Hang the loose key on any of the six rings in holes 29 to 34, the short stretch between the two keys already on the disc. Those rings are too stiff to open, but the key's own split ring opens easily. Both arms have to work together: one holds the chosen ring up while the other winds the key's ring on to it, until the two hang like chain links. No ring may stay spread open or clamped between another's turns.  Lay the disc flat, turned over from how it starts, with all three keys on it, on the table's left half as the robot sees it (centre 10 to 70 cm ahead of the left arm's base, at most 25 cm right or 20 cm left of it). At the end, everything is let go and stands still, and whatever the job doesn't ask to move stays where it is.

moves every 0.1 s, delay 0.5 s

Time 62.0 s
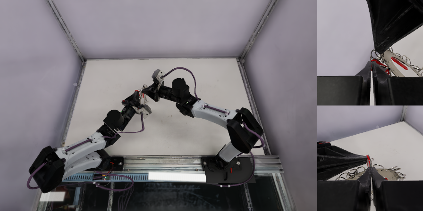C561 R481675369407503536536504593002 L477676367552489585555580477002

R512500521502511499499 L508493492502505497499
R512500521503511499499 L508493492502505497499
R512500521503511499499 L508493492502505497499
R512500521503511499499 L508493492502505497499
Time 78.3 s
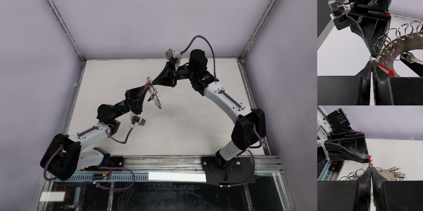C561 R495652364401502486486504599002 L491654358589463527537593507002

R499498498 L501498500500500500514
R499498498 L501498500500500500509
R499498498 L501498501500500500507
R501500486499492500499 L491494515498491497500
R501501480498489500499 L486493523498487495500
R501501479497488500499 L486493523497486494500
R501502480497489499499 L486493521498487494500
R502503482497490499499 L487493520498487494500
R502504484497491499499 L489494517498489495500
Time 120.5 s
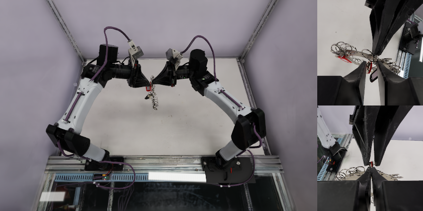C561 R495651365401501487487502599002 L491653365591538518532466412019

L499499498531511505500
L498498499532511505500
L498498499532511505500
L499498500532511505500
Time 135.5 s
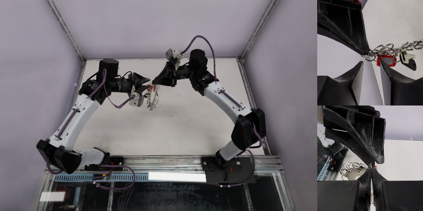C561 R495651364401502486486503599002 L491655363591538518475583449030

L501498499
L502499499
hold
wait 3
L500502500
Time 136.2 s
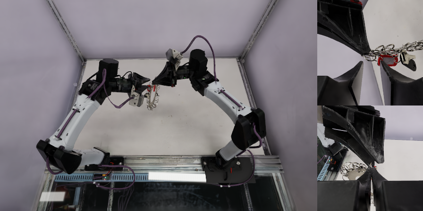C561 R495651364401502486486503599002 L491654363591538518476583449030

L500502500
L486497497
L472491495
L465488492
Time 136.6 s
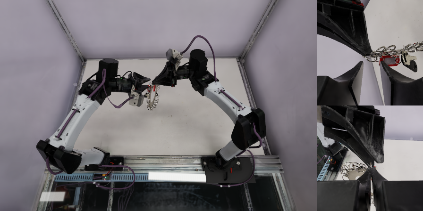C561 R495651364401502486486503599002 L491654363591537518476583450030

R498500501 L463490492496494501500
R496502501 L466498491490490501500
R491505501500501500499 L466506493485485500500
R485510502500502500499 L464510497481481500500
R477516502499503499499 L463512500479479499500
R471522503499504498499 L462514501478477498500
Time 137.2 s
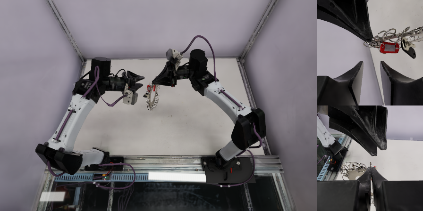C561 R495651364401502486486503599002 L484651364591536521479583449030

R465531507498505497499 L461515502478476498500
R462537510497507497499 L460515502479475498500
R459539512499508497499 L461516502479475498500
R458538512500509497499 L461516503480475497500
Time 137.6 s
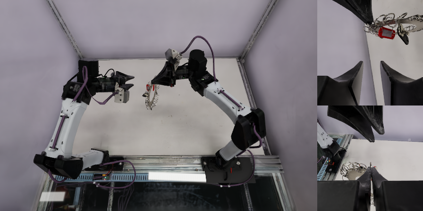C561 R493651364401501488488501599002 L474650363588537530488579440030

R468531511501507497499 L471515502483481498500
R468530511501507498499 L471514501484481498500
R467528511502508498499 L471514501484481498500
R469522510503507499499 L472512501486482498500
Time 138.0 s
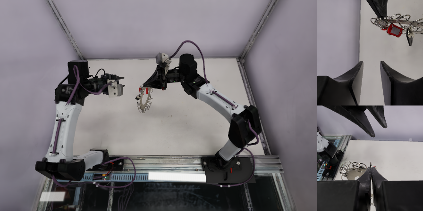C561 R483656363400502490490503600002 L463651364582539542505568427030

R464523508503506499499 L470511501486481497500
R462522509504506500499 L470510501486481497500
R467516510505506501499 L473510501487483497500
R464519509504506500499 L471509501487481496500
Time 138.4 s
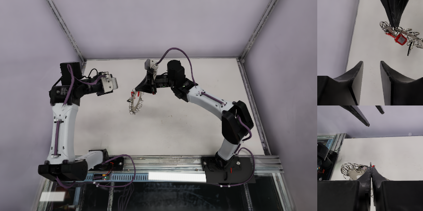C561 R473665365400506496497505600002 L455653365575542551522557421030

R463521508504506500499 L469510502486480495500
R469514509505506501499 L472509502488482496500
R467517507504506501499 L469510503487481496500
R467518507504506500499 L467511503486479495500
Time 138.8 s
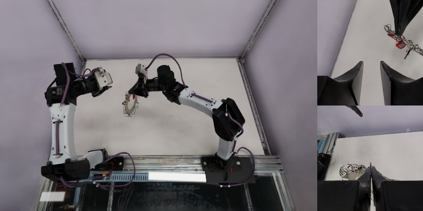C561 R463673366400509502502506600002 L447655366568544559538547420030

R464516509505506501499 L461512505484476493500
R464517507504505501499 L459513505484474492500
R469516506504505501499 L459514505484474490500
R474514506504504501499 L459514504484473490500
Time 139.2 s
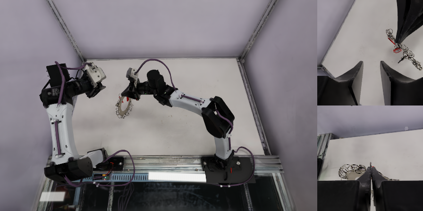C561 R454680367401511507507506600002 L439656366560546565553538424030

R483506505504503501499 L470510503488480493500
R488501504504502502499 L472509503489482494500
R491499503504501502499 L474508503490483494500
R491500502504501502499 L472508503491483494500
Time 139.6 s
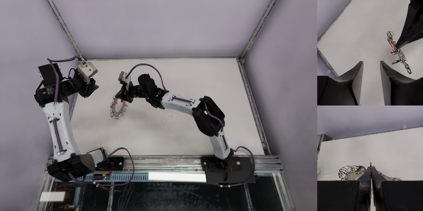C561 R444686368402513512513505599002 L430657367550549572570526434030

R492501501503500502499 L477508502492486496500
R493503499503499501499 L480508502493488497500
R493502499503499501499 L482507503494489498500
R494501499503499502499 L481506503494489498500
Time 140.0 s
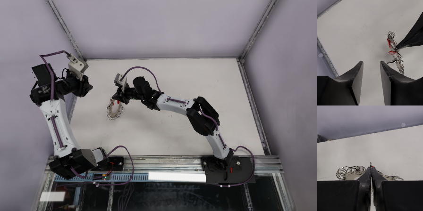C561 R440689369402514515516504599002 L422659368540552576583513446030

R494501499503499502499 L480506504494489498500
R495502499503499501499 L480505505495490499500
R496501499 L481505504495490499500
R498498500 L482505504496491499500
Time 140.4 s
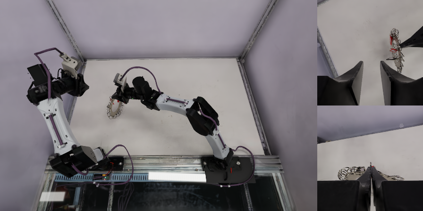C561 R440689370402514517517504598002 L417660368534553577590506456030

R499495501 L485504504497493500500
R500495501 L487503504497495501500
R500497500 L488503504498496502500
L489502504498497503500
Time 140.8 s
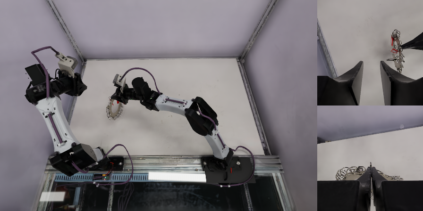C561 R438690369402513516517503599002 L414661368531555578593501463030

L490502504498497503500
L490502504498497503500
L491503503498497502500
L494503502
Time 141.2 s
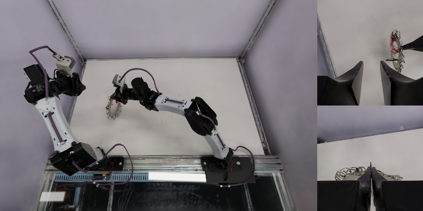C561 R438690370402512516516501599002 L412661368529555578594498467030

L497501500
hold
hold
hold
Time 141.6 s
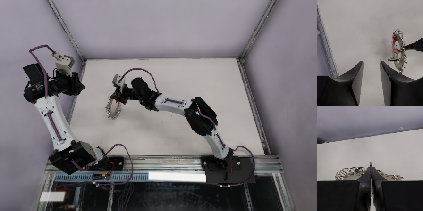C561 R438689370402512516516501599002 L411662369527557578595499469030

hold
R508508498
R514516497499500498499
R521525495499500497499
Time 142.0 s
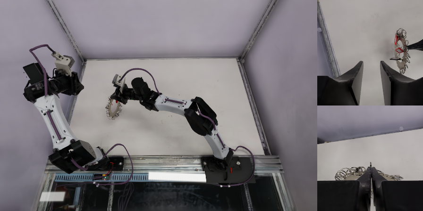C561 R438689370402512516516501599002 L409662369525558578595499470030

R526526494499500496499
R532511493500499495499
R540504492499499491499
R547508493498501487499
R551514492497501484499
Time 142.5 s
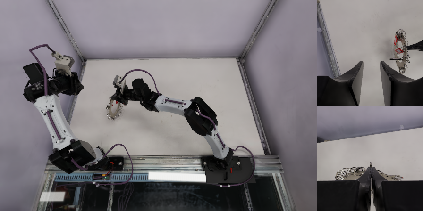C561 R439693369402514516516502599002 L409662369525558578595499470030

R545519490496501484499
R538522490496500485499
R534526491496500486499
R534529492495501486499
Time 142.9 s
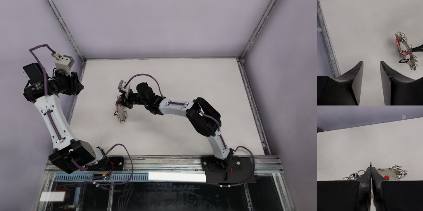C561 R446698367403518516517501599002 L409662369525558578596499470030

R539539491494502483499
R545550490492503480499
R539548490492502481499
R536553491491502481499
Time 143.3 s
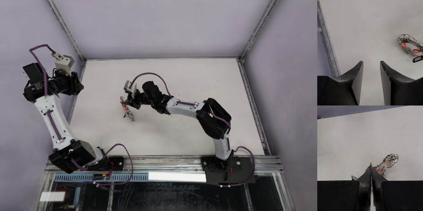C561 R455698365405527518518499598002 L409662369525558578596499470030

R533557491490502480499
R534563491490503479499
R538569490488504477499
R536569491488504477499
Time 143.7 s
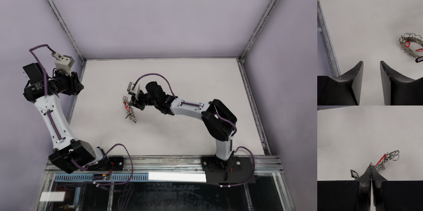C561 R461698364407531518518497598002 L409662369525558578596499470030

R534568491487504478499
R533567491487504478499
R532567491486504479499
R532567490486504479499
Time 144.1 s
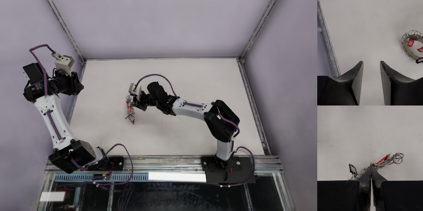C561 R464699363407533518518495598002 L409662369525558578596499470030

R532567490486503479499
R534576488485503476499
R529568490488502478499
R525562489489500480499
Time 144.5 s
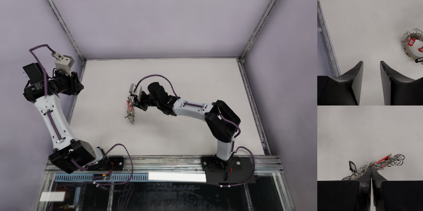C561 R464699363408534519518493598002 L409662369525558578596499470030

R524563488489500481499
R523562486489500481499
R522558486489500482499
R521553486489500483499
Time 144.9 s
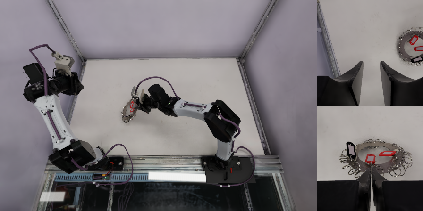C561 R469708363412544521521496598002 L409662369525558578595499470030

R519546486490500485499
R518543487491499486499
R516540487491499487499
R515539489492499488499
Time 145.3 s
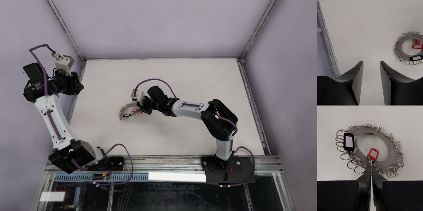C561 R471715364416551521522496597002 L409662369525558578595499470030

R514537489492499488499
R514534489492499489499
R513530489493500490499
R512525490493500491499
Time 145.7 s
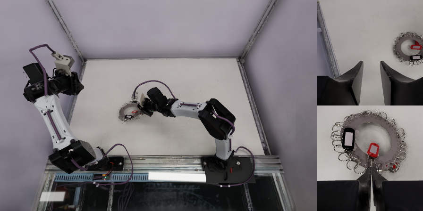C561 R473721363420556520522497597002 L409662369525558578595499470030

R511522491494500492499
R511522490493499492499
R511522490493499492499
R510521490494499493499
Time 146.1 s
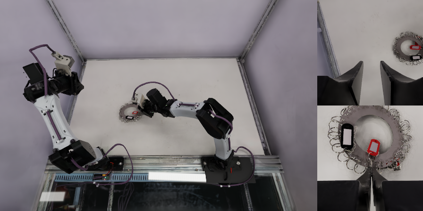C561 R474725363422560519522497597002 L409662369525558578595499470030

R509517492495500494499
R507511494496500496499
R505506495498500497499
R502502497
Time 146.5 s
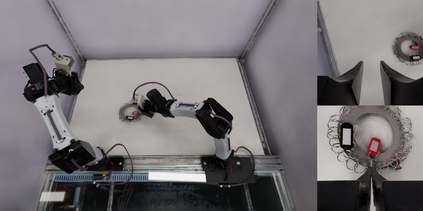C561 R475726363423561519522498597002 L409662369525558578595499470030

hold
R499498500
R498497501
R497497501
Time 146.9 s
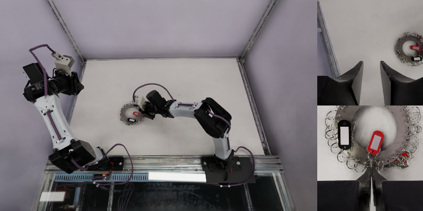C561 R477731361426566516522501597002 L409662369525558578595499470030

R497497501
R498497501
R498497501
R498497501
